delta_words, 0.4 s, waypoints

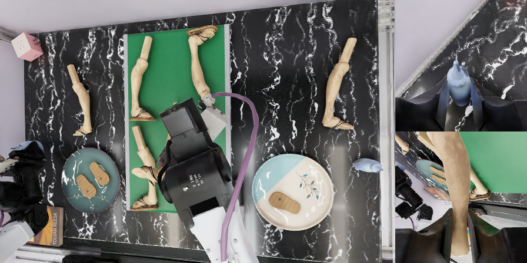R -174 511 -71, -51 86 3, 72 45 -54, 20. L -685 644 -61, -57 29 77, 81 1 59, 29. Camera 705, -20 98 -1, 98 20 0

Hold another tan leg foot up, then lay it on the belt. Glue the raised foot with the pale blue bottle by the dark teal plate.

R away 1 tipaway 0 close 20 L right 4 down 15 near 4 tipleft 1 close 29
